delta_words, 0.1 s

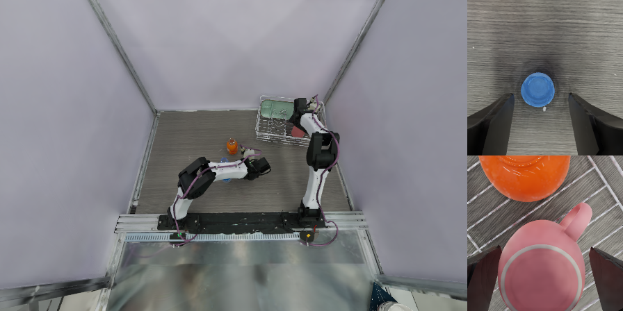R 388 862 696, 50 72 48, 70 -1 -71, 87. L 52 930 427, -7 79 61, 100 2 9, 55. Camera 958, -2 87 50, 100 2 0

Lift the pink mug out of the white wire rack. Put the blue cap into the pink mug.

L left 3 down 1 away 6 tipaway 1 ccw 2 close 1
